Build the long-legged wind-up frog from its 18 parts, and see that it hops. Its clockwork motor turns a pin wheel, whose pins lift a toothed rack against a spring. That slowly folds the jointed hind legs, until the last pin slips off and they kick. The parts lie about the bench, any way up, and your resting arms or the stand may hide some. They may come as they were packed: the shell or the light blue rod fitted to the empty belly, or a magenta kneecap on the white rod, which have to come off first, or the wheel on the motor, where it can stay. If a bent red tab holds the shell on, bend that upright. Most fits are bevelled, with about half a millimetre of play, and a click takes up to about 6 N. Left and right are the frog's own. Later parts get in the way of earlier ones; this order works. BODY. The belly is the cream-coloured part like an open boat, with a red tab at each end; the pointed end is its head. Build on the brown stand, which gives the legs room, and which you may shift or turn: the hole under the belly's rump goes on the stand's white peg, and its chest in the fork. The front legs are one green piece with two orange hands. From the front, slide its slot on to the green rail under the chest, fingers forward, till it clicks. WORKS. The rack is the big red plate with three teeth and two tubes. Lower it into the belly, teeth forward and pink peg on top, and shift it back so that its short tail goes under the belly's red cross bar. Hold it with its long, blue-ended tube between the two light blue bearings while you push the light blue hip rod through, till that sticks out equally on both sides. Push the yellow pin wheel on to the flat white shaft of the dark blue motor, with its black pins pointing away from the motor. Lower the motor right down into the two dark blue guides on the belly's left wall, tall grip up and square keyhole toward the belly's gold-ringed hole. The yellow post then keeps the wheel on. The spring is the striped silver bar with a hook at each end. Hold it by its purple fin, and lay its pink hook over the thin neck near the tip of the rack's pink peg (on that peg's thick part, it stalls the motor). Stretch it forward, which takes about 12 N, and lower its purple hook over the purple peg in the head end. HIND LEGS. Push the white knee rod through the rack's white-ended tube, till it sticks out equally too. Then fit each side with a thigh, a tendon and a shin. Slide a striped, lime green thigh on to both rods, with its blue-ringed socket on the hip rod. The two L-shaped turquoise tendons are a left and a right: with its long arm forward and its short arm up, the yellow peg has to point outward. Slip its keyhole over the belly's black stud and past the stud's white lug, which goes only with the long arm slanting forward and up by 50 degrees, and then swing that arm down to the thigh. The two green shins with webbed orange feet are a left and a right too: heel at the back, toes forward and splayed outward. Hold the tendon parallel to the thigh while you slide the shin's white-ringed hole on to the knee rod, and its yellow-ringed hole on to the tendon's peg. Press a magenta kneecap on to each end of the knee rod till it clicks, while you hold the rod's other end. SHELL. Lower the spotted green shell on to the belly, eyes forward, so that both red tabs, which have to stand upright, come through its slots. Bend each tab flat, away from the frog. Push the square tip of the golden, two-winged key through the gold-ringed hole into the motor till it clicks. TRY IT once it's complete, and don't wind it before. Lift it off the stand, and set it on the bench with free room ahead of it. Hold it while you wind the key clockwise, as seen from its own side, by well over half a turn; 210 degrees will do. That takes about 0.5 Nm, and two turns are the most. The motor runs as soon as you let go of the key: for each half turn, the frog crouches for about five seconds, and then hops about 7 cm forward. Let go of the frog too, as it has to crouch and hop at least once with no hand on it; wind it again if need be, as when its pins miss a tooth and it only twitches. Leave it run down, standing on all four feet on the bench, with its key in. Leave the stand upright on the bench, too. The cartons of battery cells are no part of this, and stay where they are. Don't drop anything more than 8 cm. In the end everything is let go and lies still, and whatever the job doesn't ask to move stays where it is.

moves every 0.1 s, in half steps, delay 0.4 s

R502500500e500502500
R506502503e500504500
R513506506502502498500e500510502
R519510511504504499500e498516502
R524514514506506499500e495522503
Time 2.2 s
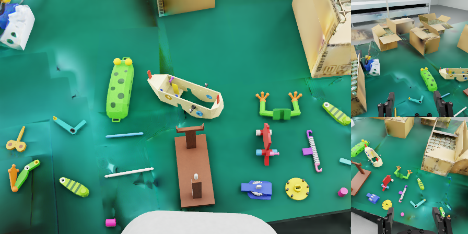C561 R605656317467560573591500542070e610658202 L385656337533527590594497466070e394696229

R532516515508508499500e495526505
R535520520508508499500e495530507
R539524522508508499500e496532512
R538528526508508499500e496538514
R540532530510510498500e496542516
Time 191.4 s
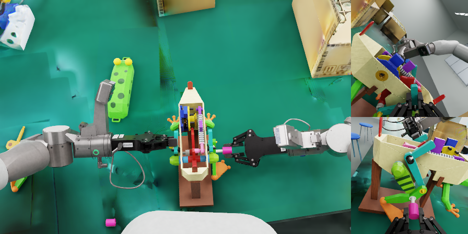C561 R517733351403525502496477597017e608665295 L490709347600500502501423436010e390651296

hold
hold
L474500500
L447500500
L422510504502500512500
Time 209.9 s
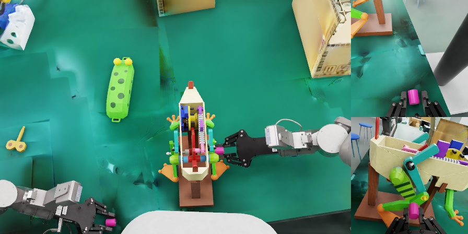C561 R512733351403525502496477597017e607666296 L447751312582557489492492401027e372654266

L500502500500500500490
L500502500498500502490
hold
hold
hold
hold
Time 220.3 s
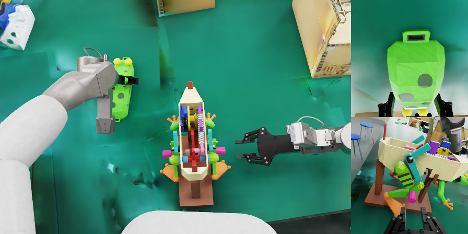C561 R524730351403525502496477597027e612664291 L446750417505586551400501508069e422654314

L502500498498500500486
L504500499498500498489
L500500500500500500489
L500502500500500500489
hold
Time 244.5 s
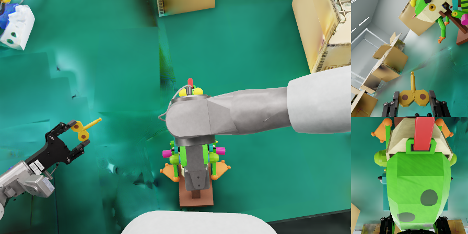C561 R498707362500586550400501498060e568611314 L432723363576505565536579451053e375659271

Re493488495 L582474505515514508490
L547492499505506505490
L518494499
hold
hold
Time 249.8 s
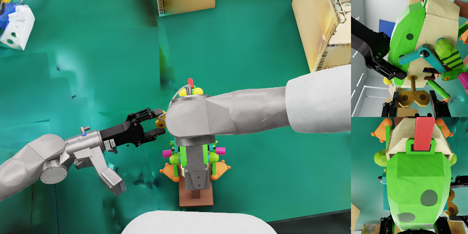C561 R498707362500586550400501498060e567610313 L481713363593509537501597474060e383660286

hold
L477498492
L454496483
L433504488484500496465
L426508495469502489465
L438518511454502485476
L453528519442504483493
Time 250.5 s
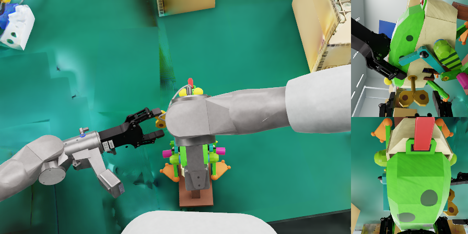C561 R498707362500586550400501498060e567610313 L478712361593509537501597475067e383659285

L483530518440506483500
L502532516440506483500
L519532511440510483500
L525534510438510482500
L539532510433510477500e549544534
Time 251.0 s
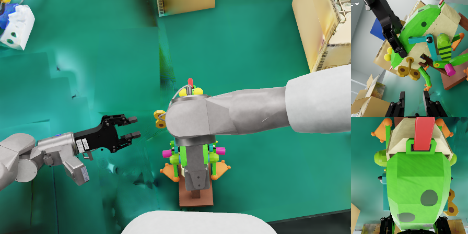C561 R498707362500586550400501498060e567610313 L464717362595509530514575435032e384659287

L555536509423510472500e553562526
L586534507418510469500e561572524
L611528505418512467500e569574523
L579512498453508477500e548548516
L526504500489502492500
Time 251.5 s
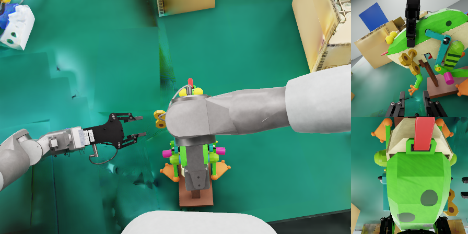C561 R498707362500586550400501498060e567610313 L469723365597509523517540410032e392662296

L493502505
hold
hold
hold
L516500504
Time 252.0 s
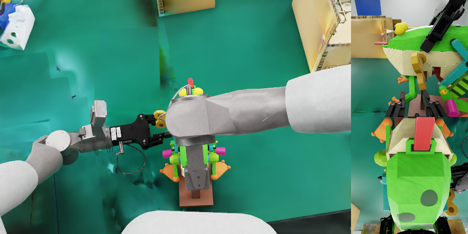C561 R498707362500586550400501498060e567610313 L484728366599500515515498401032e402672299

L531502507502498500500
L540500504502498500493
L534496503500500498493
L520496501500502498495
L506498501
L500500500500500500480
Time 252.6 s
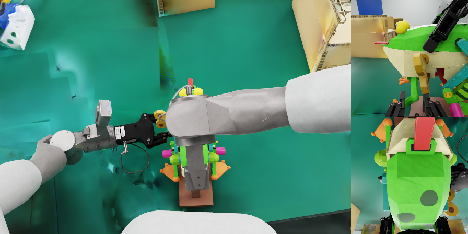C561 R498707362500586550400501498060e567610313 L487728367599501517517498401031e404672300

L500500500500500500480
L498500500500500500488
L498500500500500500488
L500500500500500500488
L500502500
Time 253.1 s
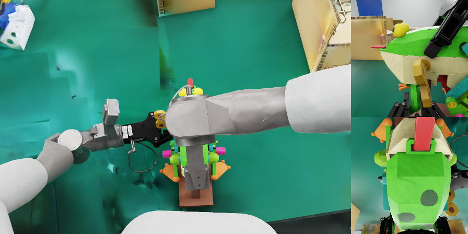C561 R498707362500586550400501498060e567610313 L491728368599500516516498401018e405673301

L498502500
L500500500
hold
L499500496
L500500490
L500500488
L500500484
L501502480
L503502478
L503502478
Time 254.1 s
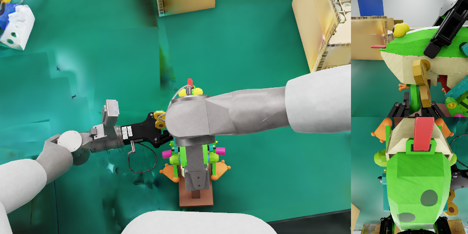C561 R498707362500586550400501498060e567610313 L490728367598500518518498402018e404672301

L505504481502506502490
L505504481502506502490
L505506481500506502490
L505506481500506500490
L505506481500506500490
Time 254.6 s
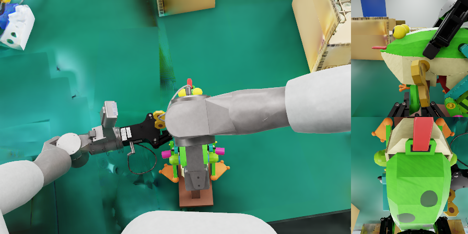C561 R498707362499586550400501497060e567610313 L490727367598499519519498402017e403671300

L505506481500506500490
L505506481498506502490
L506506489498506502490
L507506495500506500490
L506506503
L505506509
L503504507
L503504505
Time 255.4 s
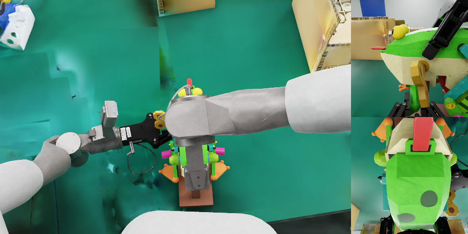C561 R498707362499586550400501497060e567610313 L490727367598500518518499402016e403671300

L502504502
L502504502
L502502502
L502502502
L502504502
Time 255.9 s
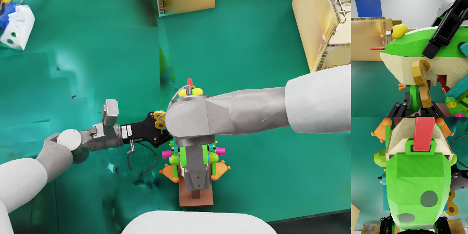C561 R498707362500586551400501498060e567610313 L490727367599500516516499401016e405673301

L502504502
L502502502498498502514
L502502502498498502512
L502502502500500500509
L502498502
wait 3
L474498496
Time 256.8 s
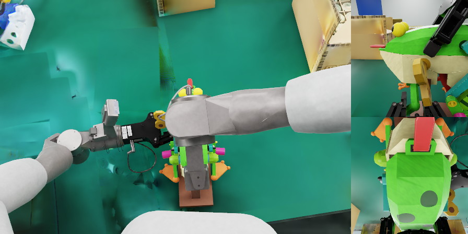C561 R498707362500586551400501498060e567610313 L490728368599500516516499401027e405673301

L447498492
L430500493
L432502492
L432502492
L430502493
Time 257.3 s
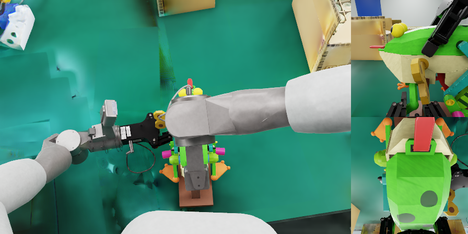C561 R498707362500586551400501498060e567610313 L486728366599500516516499401027e404673300

L458502498
L484502502
hold
hold
R502484500 L494464497473490490505
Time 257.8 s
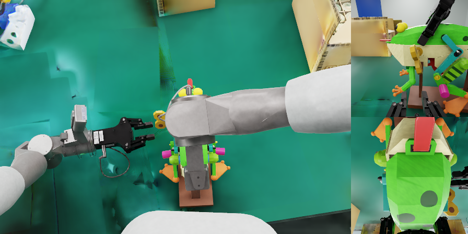C561 R498707362500586551400501498060e567610313 L472728364599500516516499401027e398672296

R502468500 L489428492448480480505
R498440502 L492404472443482477500
R492420501 L503400456443486475500
R490406500 L515406440449492478500
R488396502 L525414431452498482500
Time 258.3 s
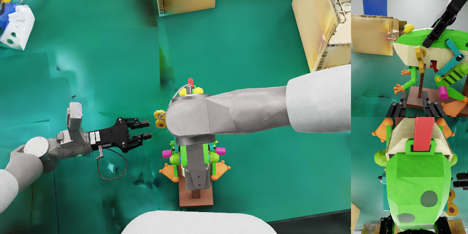C561 R499706362500587550400501498060e568609312 L470724364598498522521485404029e393669293

R487390508503498505490e504444458 L532420424460502486500
R488390514503496505490e499442455 L535424420468506487500
R493420560506490503490 L537432417471508489500
R499458599504486503490 L537436419473508492500
R505488614502484502490 L539438417477510492500
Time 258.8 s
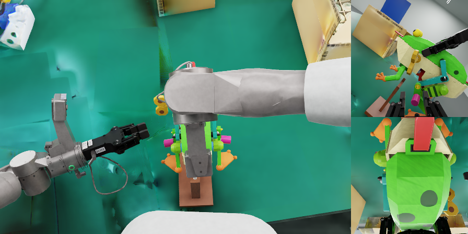C561 R500685362501587549400502499060e571601307 L474701350594495533523435427031e376652275

R501502611500482502490 L539440417479512493500
R501518609500478502490 L524462451488506496500
R501530609500474502490 L506484485
R502548602498472502490
R501558597498470502490
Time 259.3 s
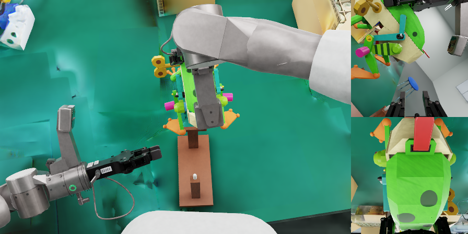C561 R501675384494586550401502485060e569602307 L483687329596496527512418444031e371647262

R502576581498468502490
R499588569497466504490
R498604528497468504490
R496612497498472502490
R495598483498480502490
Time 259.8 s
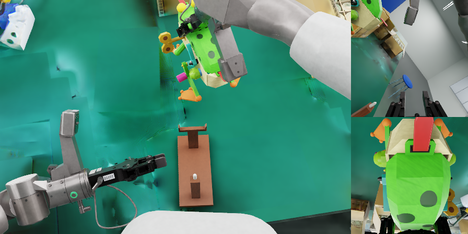C561 R503686411481586548409503458059e563616316 L484685327596496526511417445031e370646259

R494578485498488502490
R491556491498494502490
R491544493
R488536498e503532505
R488536498e503534505
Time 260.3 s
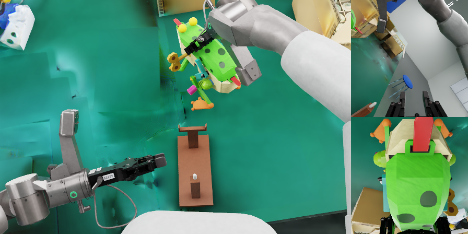C561 R504708414472586542419502441059e560629320 L484685327596496526511417445031e370646259

R486520496
R486502496
R488492500
R488492500
R488492498
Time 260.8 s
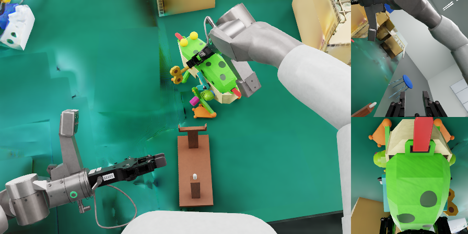C561 R504721413472587541420502440059e560636321 L484685327596496526511417445031e370646259

R488492498
R490494498
R494496499
R496498499
hold
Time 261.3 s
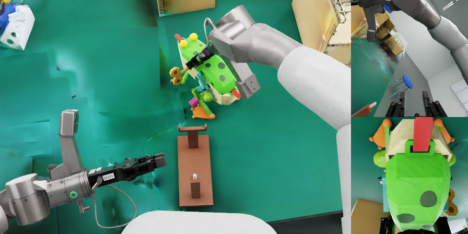C561 R504720413471586541420502440059e561637321 L484685327596496526511417445031e370646259

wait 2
R498502500
R498506498
R498508498498502502490
R500510498
R502508498
R502508498
R500508498
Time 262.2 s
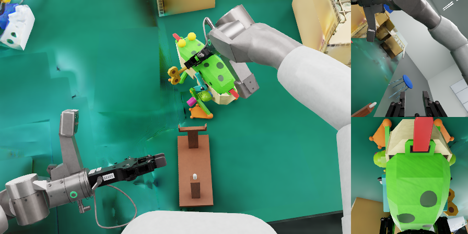C561 R503720413470586541420500440060e561637321 L484685327596496526511417445031e370646259

R502510498
R502510500
R502510500
R502510500
R502510498
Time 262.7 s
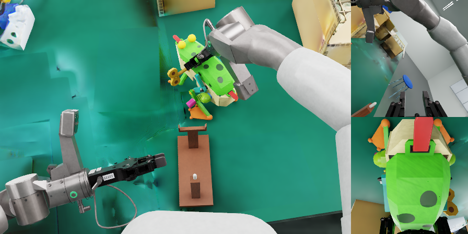C561 R503721413470586541420500440060e560638321 L484685327596496526511417445031e370646259

R502512498
R502514498
R500500500
hold
hold
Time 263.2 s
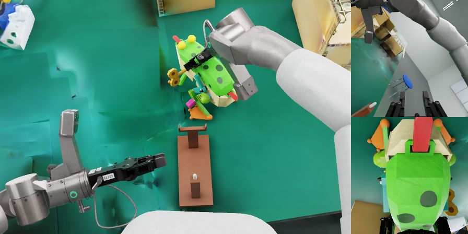C561 R502722413469586541420500440060e560639322 L484685327596496526511417445031e370646259

R502504500
R502504500
R504504499
R502502498
hold
hold
